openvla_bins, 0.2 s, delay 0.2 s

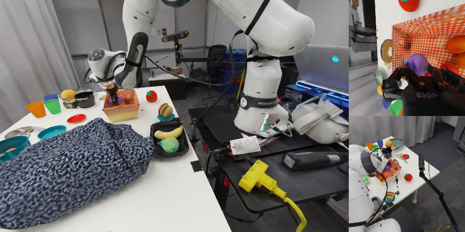R -349 -94 918, -11 44 89, 33 86 -39, 58. Camera 418, -3 -88 -48

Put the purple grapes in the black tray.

134 118 94 128 129 128 50
